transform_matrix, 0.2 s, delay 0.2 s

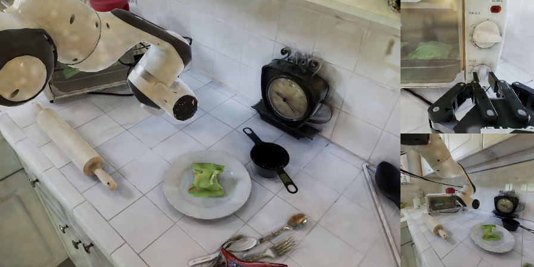R 796 150 67, 49 83 -25, 86 -51 -1, 26. Camera 124 -555 659, 59 45 -67, 60 -80 0
matrix: 0.130 0.860 0.494 0.796 0.208 -0.511 0.834 0.150 0.969 -0.006 -0.245 0.067; gripper: 0.026

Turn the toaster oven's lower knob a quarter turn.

matrix: 0.131 0.859 0.495 0.796 0.211 -0.512 0.833 0.148 0.969 -0.005 -0.248 0.066
